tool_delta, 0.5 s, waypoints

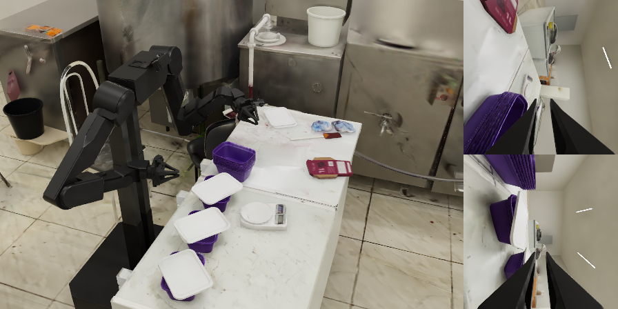R -216 1096 1471, 100 1 -8, 1 -100 -1, 17. L 105 1025 1755, 55 25 -80, 13 -97 -21, 21. Camera 1240, 0 56 83, 100 0 0

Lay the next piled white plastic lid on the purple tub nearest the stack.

R499501501499500500501 L500500500500500500501
